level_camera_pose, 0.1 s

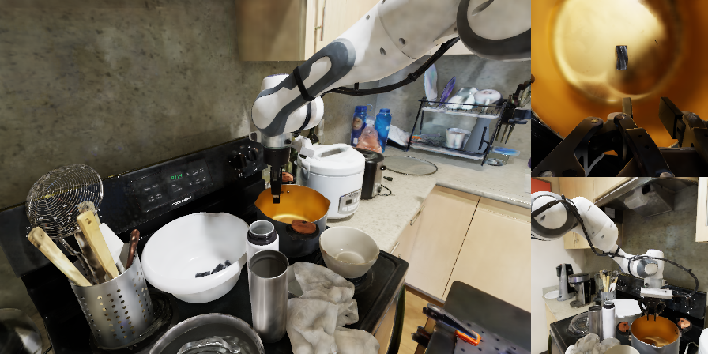R 24 390 689, 0 100 0, -6 0 -100, 28. Camera 542, -1 42 91, 100 2 0
R506598422500600500494500400028

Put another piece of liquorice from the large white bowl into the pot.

R497588416500600500500500400028
